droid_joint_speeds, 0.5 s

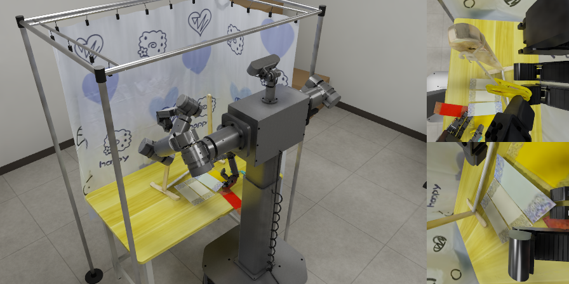R joints -68 127 -147 38 11 -93 10, 355 -30 101, 66 57 -48, 67 -15 73, 120, tips -60 -29 152, -100 -166 147, -75 -186 143, -6 -90 61. L joints -142 -88 -44 105 11 -97 140, 489 157 403, -30 -16 -94, 81 49 -34, 0, tips -58 103 101, -54 108 108, -26 118 110, -11 105 32. Camera -910 1076 1458, 63 -53 -56, -65 -76 0

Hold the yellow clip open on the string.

[-0.05, 0.02, -0.03, 0.05, 0.01, -0.16, 0.06, 0.00, 0.000, 0.000, 0.000, -0.001, -0.002, 0.000, -0.001, -0.002, 0.000, 0.000, 0.000, 0.000, 0.00, 0.00, 0.00, 0.00, 0.00, 0.00, 0.00, 1.00, 0.000, 0.000, 0.000, 0.000, 0.000, 0.000, 0.000, 0.000, 0.000, 0.000, 0.000, 0.000]
